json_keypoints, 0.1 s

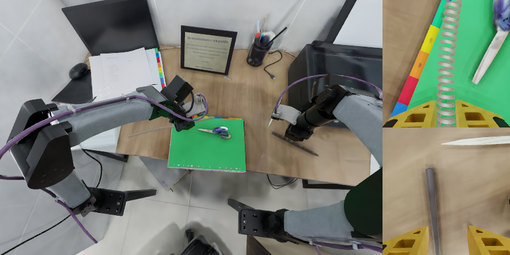R 326 -382 57, 5 -3 -100, 90 -44 5, 30. L 331 -1 43, 12 -40 -91, -89 -44 8, 12. Camera 96 -63 628, 34 9 -94, 12 -99 -5
{"right": {"points": [320.6, -378.7, 177.0, 303.7, -371.3, 55.8, 348.3, -393.3, 58.5]}, "left": {"points": [316.5, 46.0, 152.3, 316.2, -8.5, 44.2, 345.0, 5.7, 41.7]}}

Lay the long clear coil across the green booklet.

{"right": {"points": [314.5, -378.2, 173.1, 290.5, -367.4, 53.3, 335.8, -389.1, 52.8]}, "left": {"points": [292.3, 32.7, 177.4, 301.2, -25.2, 72.2, 319.8, -17.9, 71.7]}}
